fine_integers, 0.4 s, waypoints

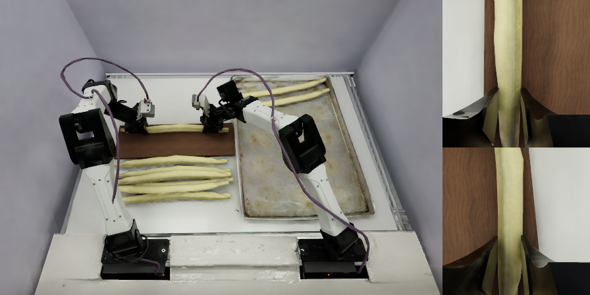R 452 103 39, 7 80 -59, 100 -6 4, 27. L 447 328 40, 9 -67 -73, -100 -9 -4, 26. Camera -109 45 859, 50 -1 -87, -1 -100 1
45152,10290,3945,-17078,-16466,-9072,2685,44677,32768,4042,18782,-17349,7705,2585

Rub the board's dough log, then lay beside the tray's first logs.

39187,10142,3953,-17180,-16295,-8562,1226,38380,32609,4203,18939,-17027,7277,1206
